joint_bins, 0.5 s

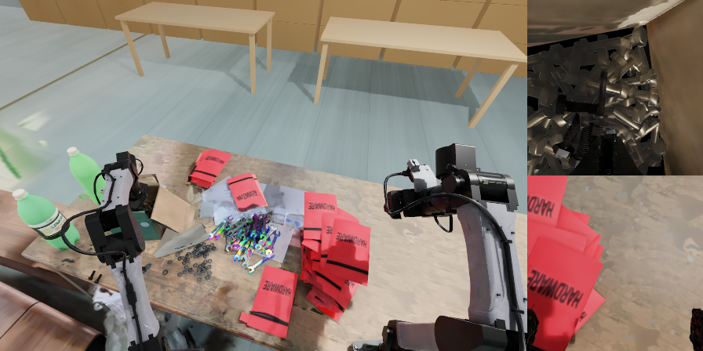R joints -13 76 99 -84 -7 -12, 274 -347 323, 50 2 -87, 1 -100 -1, 94. L joints 18 139 130 -65 -8 -62, 503 498 88, 21 22 -95, 97 -19 17, 7. Camera -123 46 867, 70 -3 -71, -5 -100 0

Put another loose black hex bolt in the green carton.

128 128 128 128 128 128 255 128 125 117 128 126 130 0
